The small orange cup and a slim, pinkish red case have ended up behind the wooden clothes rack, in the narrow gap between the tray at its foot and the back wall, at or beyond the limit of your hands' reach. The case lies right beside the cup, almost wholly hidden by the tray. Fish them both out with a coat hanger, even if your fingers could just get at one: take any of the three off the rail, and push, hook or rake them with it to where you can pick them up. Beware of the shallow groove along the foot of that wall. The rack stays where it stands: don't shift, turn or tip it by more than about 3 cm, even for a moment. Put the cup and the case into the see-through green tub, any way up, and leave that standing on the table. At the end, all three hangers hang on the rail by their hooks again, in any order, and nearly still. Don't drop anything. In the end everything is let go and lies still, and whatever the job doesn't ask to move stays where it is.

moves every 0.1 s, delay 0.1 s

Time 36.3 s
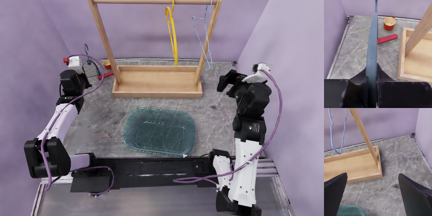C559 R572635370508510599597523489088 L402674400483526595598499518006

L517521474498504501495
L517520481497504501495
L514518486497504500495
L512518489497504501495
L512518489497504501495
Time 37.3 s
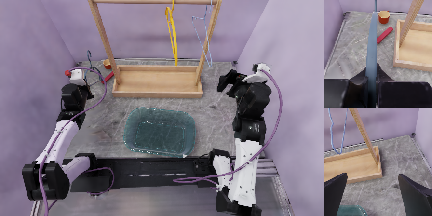C559 R572635370508510599597523489088 L407676390487523596599499514006

L508507505497503500495
L508507505497503500495
L508507505497502501495
L507507505497502501495
L507506505498502501495
L507506504498503501495
L506506504498503501495
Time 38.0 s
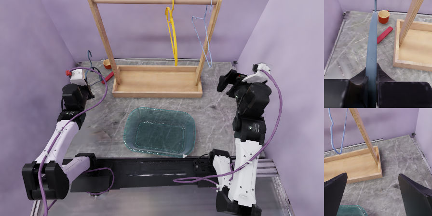C559 R572635370508510599597523489088 L408677390487523596599500514006

L506506504498502500495
L504506503498502500495
L503505501
L502505499
L502504499
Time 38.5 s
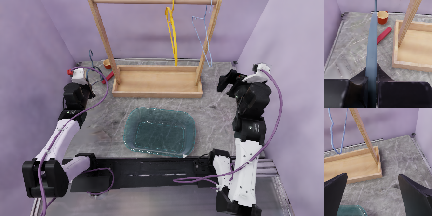C559 R572635370508510599597523489088 L409677391488523596599500513006

L502504499
L501504499
L501504499
L501504499
L501504499
L501504499
L501504499
L501504499
L501504499
L501504499
L501504499
L500504499
L500504499
L500504499
L500503499
L500503499
L499503499
L499502499
L499502499
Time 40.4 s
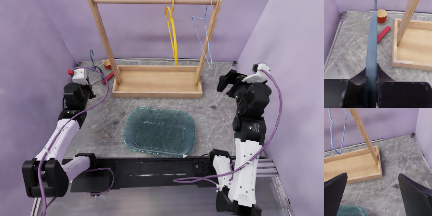C559 R572635370508510599597523489088 L409677391489524596599500511006

hold
hold
hold
L499494495502499500495
L498488490505498501495
L497479483508498501495
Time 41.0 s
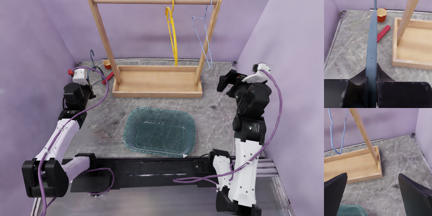C559 R572635370508510599597523489088 L409678390489525596599500511006

L496470479513497501495
L499462478514496502495
L502454480516495502495
L510451480512493501495
L514451479509491500495
